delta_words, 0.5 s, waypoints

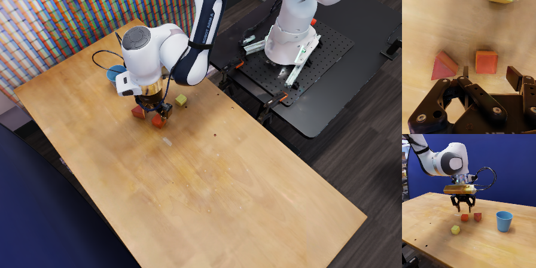R -164 798 482, -3 100 0, 85 2 -53, 63. Camera 861, -1 89 45, 100 1 0

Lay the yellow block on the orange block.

R right 4 down 2 tipright 1 close 1
